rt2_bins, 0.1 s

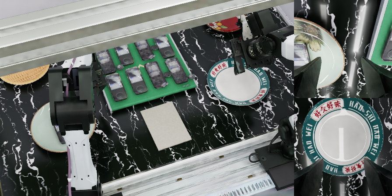R 268 -278 118, 56 0 -83, 1 -100 0, 64. L 362 218 74, 32 4 -95, 9 -100 -1, 68. Camera -522 323 1198, 57 -20 -80, -33 -94 0

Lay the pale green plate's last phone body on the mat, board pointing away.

0 128 128 128 128 128 128 68 121 144 124 128 140 130 54
